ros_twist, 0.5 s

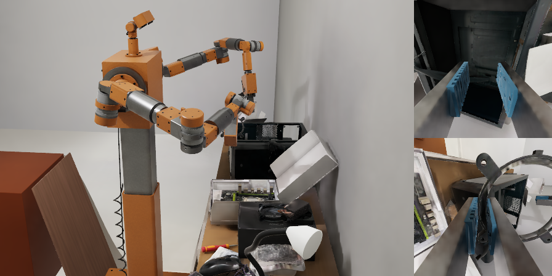R 398 -93 260, 0 71 -70, 0 70 71, 9. L 466 246 266, 11 -28 -95, -15 94 -29, 30. Camera 473 -1775 862, -10 93 -34, 99 10 0

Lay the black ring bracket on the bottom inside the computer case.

right_twist: {linear: {x: 0.000, y: 0.000, z: 0.000}, angular: {x: 0.00, y: 0.00, z: 0.00}}
right_gripper: {position: 0.000}
left_twist: {linear: {x: -0.114, y: -0.452, z: 0.117}, angular: {x: -0.88, y: 0.02, z: -0.34}}
left_gripper: {position: 0.030}
